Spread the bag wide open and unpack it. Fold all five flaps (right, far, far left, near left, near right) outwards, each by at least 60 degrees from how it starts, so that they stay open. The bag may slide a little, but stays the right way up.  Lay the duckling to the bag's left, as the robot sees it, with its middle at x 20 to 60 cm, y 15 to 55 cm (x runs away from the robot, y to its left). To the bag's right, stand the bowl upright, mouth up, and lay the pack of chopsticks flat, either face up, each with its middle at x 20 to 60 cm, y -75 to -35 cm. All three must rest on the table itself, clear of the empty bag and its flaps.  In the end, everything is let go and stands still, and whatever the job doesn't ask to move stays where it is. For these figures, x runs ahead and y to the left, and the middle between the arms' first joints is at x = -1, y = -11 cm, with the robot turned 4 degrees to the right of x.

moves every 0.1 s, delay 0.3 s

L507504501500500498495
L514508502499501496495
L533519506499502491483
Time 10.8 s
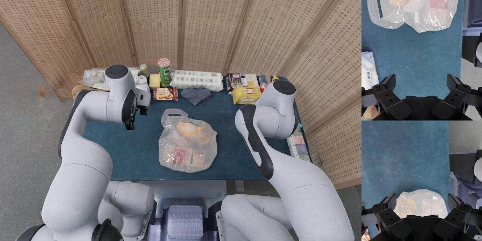C563 R573715346497600499488499401085e564630229 L447712359499600502493502400085e439630239

L546526509498502487487
L552530510498502485476
L550529510498502486485
L550527510498502486473
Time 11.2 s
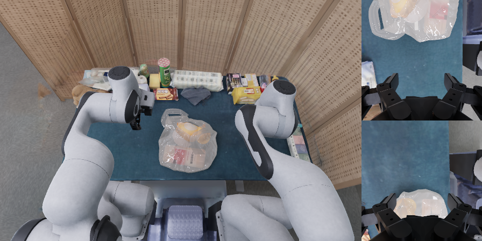C563 R573715346497600499488499401085e564630229 L459718360510599501491502400068e438628244

L551528509498502485480
L551528510498502485475
L549528511498502485484
L551528511498502486473
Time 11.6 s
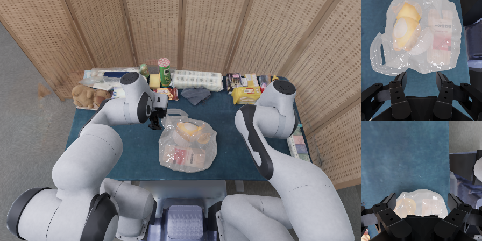C563 R573715346497600499488499401085e564630229 L481730363530595496488500401041e437624259

L551527511498502486479
L542523509499501488480
L533518508499501490488
L520510506500501493492
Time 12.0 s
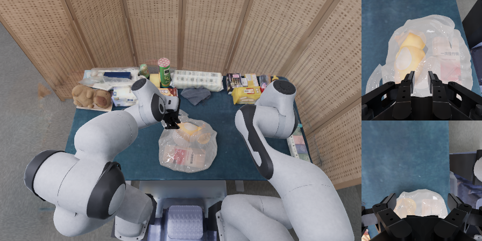C563 R573715346497600499488499401085e564630229 L501741367549587492485499401015e441622276

L514506504499501495500
L506502502
L501501501
hold
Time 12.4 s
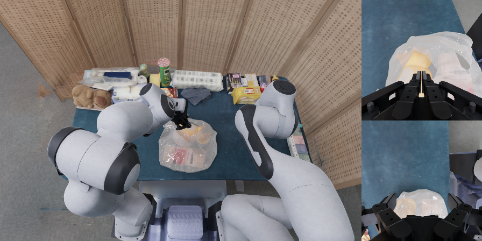C563 R573715346497600499488499401085e564630229 L512747369557581490484500401001e446623287

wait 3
L506507499
L510513498
L517522497
L520526497
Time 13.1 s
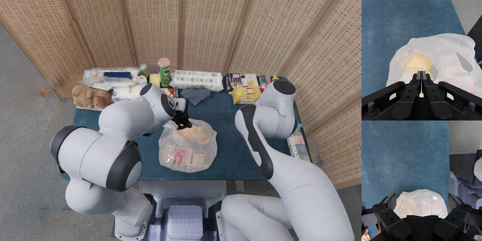C563 R573715346497600499488499401085e564630229 L512747369558581490483499401001e448623289

L520525497
L517523498
L515520499
L515521499
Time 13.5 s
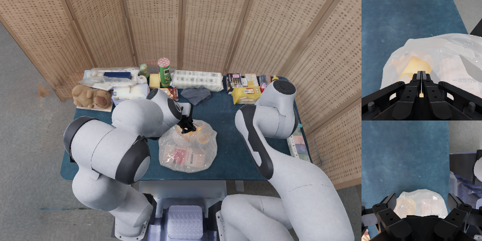C563 R573715346497600499488499401085e564630229 L520757367558581489483499401001e454625295

L510513500
L504504501
L508494498
L515491495
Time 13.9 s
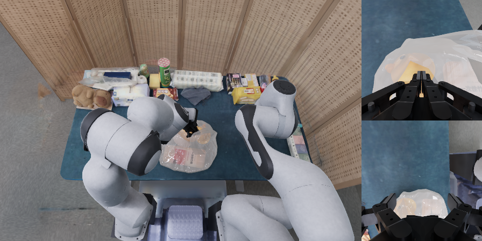C563 R573715346497600499488499401085e564630229 L525765366558581490483499401001e459627300

L523487493
L523486494
L525487493
L526488493
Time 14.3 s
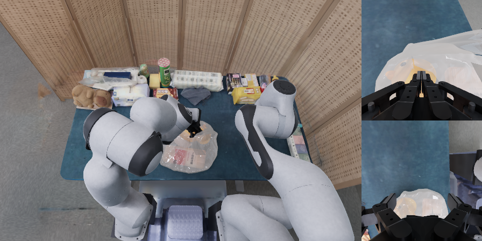C563 R573715346497600499488499401085e564630229 L531761365558580490483500401001e460628300

L530492491
L532495491
L533502492
L533507493
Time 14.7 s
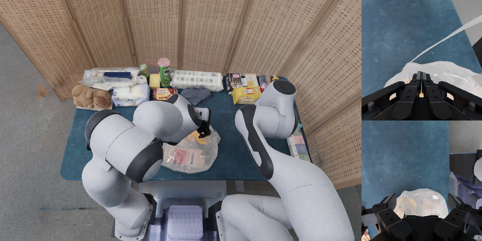C563 R573715346497600499488499401085e564630229 L542756361558581490483500401001e462627298

L530513494
L528514494
L520511497
L513507499
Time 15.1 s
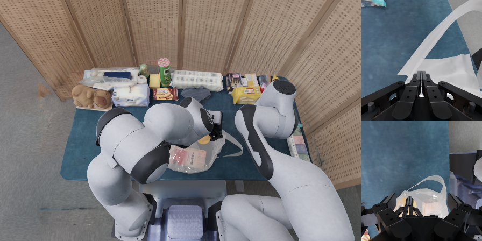C563 R573715346497600499488499401085e564630229 L555758358558581489483499401001e467630299

L498500502501499501499
L489496503502499503499
L472487506504499506499
L460480509505499509499
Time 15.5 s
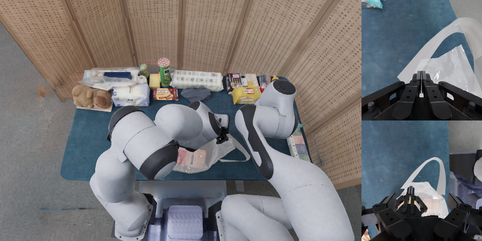C563 R573715346497600499488499401085e564630229 L561762357558581490483500401001e470631301

L454480509506498510499
L456484508506498511499
L460493507509497515499
L474497505508498513499
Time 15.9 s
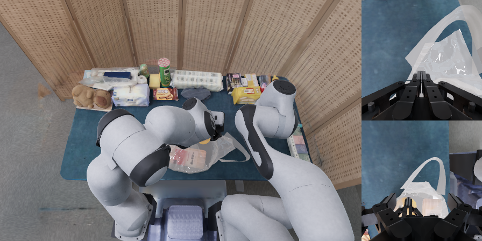C563 R573715346497600499488499401085e564630229 L546755361549587497485505401001e464627295

L479499504508498513499
L482500504507498511499
L474499506509497513499
L473499504509497514499
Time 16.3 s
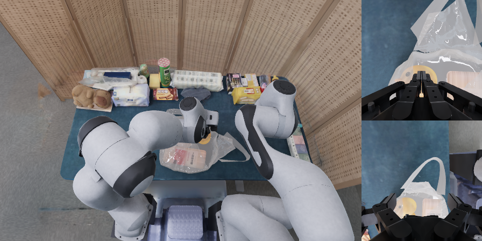C563 R573715346497600499488499401085e564630229 L535753363533594508485514402001e457624289

L479500504507498511499
L487500503505499508499
L496500501502499503499
hold
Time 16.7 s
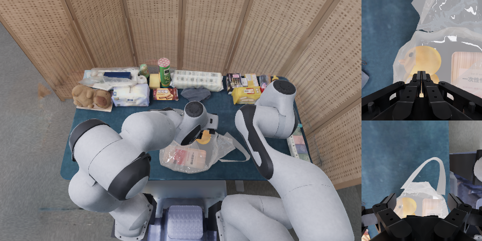C563 R573715346497600499488499401085e564630229 L525753366515597521485523404001e454624288

hold
hold
hold
L499504501
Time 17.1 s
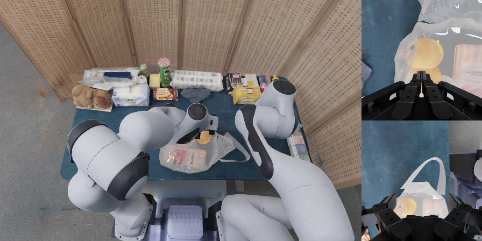C563 R573715346497600499488499401085e564630229 L524753366512597522485524404001e453623288

L499509502500501500499
L499517505
L499522507500502500499
L499524508
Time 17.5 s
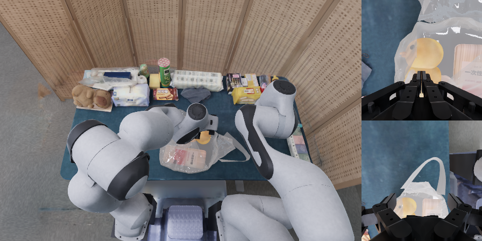C563 R573715346497600499488499401085e564630229 L523754366512597522485524404001e454624289

L499523508501502500499
L500513505
L500504502
L503496508
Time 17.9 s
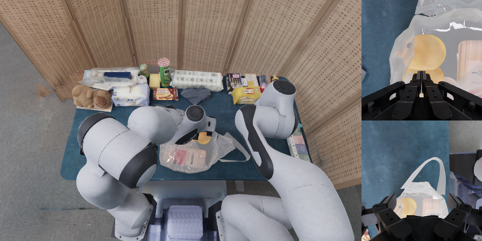C563 R573715346497600499488499401085e564630229 L523764368513597522482524405001e458626295

L506497514
L510496519
L511496519
L512496519
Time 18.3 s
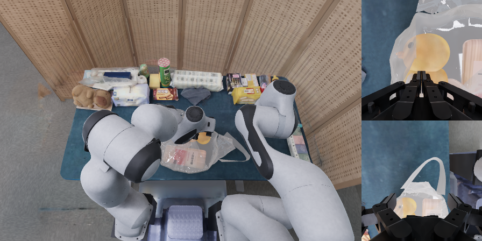C563 R573715346497600499488499401085e564630229 L524763372513597523482525405001e460627298

L511498520
L512502520
L512504520
L511507519
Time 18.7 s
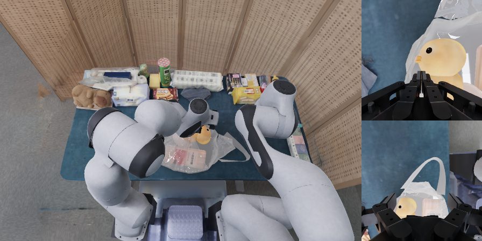C563 R573715346497600499488499401085e564630229 L528762379513597523482525405001e463629302

L511509518
L508508513
L506505509
L500497500497500501499
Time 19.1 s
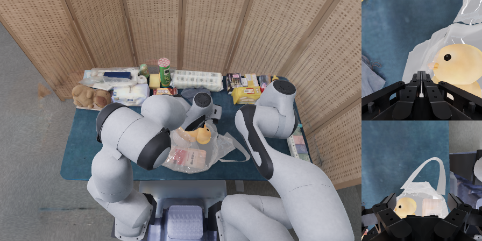C563 R573715346497600499488499401085e564630229 L533764387513597522482524405001e466632307

L496492493495500502499
L490480482489500505499
L485471475485500507499
L483473472480500509499
